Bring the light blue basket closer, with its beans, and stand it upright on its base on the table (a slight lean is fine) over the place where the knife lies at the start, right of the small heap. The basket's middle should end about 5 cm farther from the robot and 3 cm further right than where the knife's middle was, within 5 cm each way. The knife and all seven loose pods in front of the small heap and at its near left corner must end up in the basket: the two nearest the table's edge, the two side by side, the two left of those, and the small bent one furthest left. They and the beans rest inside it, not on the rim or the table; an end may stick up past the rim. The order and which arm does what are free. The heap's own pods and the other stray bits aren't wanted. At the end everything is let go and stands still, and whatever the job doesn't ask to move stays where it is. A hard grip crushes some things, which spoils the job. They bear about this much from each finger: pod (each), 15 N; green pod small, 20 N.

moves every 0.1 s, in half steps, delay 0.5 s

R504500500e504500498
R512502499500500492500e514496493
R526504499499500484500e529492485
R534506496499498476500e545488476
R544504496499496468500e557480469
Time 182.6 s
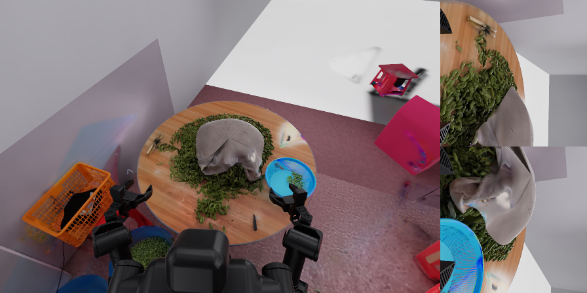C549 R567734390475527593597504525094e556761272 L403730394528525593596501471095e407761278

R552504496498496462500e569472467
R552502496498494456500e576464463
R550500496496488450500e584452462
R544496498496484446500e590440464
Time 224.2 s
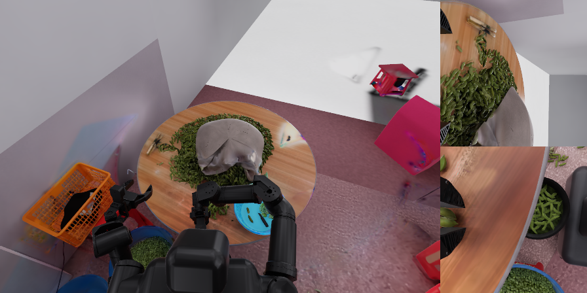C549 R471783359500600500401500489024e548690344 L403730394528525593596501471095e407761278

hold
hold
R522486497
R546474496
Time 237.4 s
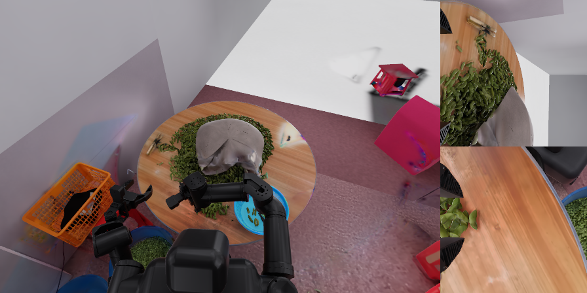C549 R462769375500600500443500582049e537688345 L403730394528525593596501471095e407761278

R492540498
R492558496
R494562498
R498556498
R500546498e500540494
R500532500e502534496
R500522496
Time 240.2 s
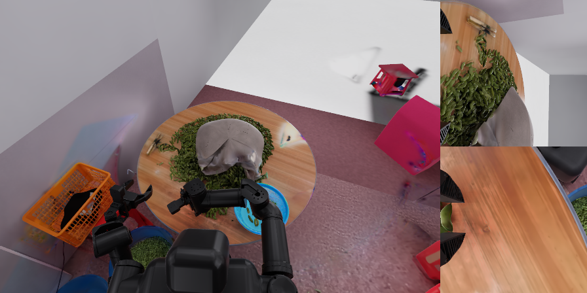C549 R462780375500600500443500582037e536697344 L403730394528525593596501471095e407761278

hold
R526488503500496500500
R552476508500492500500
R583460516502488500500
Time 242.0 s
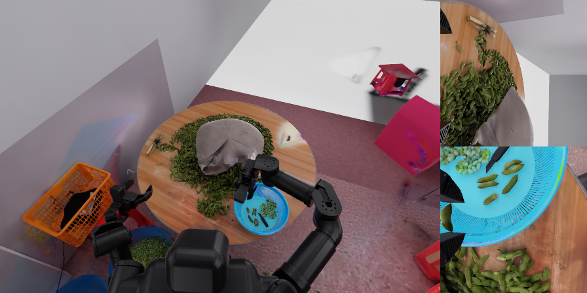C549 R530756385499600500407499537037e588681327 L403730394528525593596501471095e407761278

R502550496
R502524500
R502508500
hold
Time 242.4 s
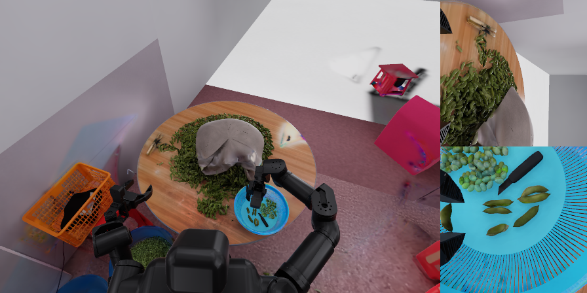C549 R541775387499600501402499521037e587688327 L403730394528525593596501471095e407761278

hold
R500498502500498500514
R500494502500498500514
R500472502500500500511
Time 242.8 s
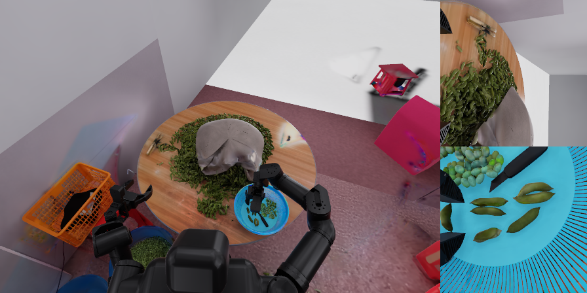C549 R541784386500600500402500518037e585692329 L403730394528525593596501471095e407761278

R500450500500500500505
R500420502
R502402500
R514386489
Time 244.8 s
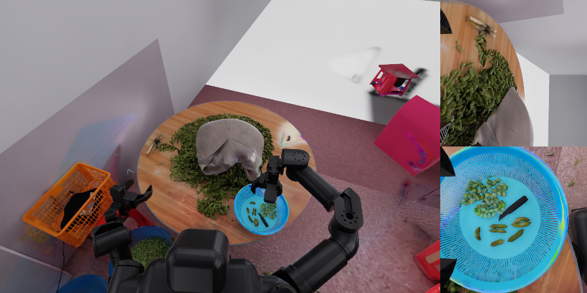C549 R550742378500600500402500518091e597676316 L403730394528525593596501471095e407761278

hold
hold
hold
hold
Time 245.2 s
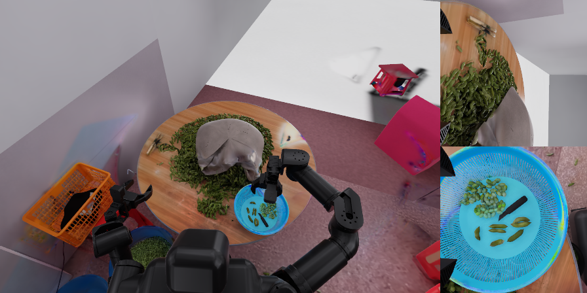C549 R550742378500600500402500518091e597676316 L403730394528525593596501471095e407761278

done
